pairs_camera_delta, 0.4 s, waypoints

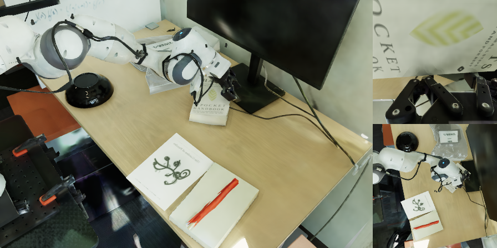R 197 -118 1215, 61 50 61, 10 -82 56, 63. Camera 861, 0 -69 -73

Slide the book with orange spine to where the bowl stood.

position x=-58 y=+2 z=+28 rotation rx=-5.4 ry=-15.8 rz=-6.4 grip=+18
